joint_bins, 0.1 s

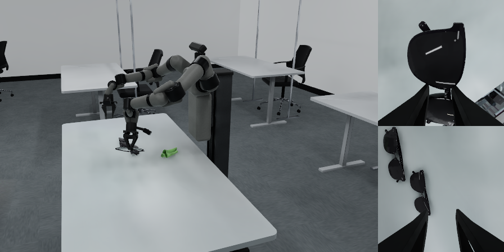R joints -37 60 -30 -113 -4 41 -79, 528 -238 196, 6 26 -96, 98 -21 0, 35. L joints -64 31 -74 -91 -50 -53 -81, 464 115 123, 17 38 -91, 31 86 41, 28. Torso joints 618. Base. Camera 689 1755 840, -30 -89 -34, -95 32 0

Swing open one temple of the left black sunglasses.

128 128 128 128 128 128 128 100 125 128 123 121 122 126 125 66 128 128 128 128
